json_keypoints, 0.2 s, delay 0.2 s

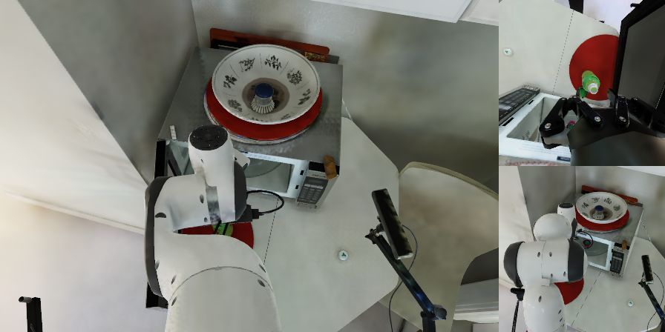R 552 26 259, -3 2 -100, 4 100 2, 64. Camera 252 -11 1028, 49 -7 -87, -13 -99 0
{"arm": {"points": [554.9, 23.5, 379.1, 550.1, -16.2, 258.4, 553.3, 67.6, 259.9]}}

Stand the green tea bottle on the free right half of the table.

{"arm": {"points": [564.8, 33.5, 366.6, 560.9, -8.3, 246.5, 566.3, 76.1, 246.7]}}
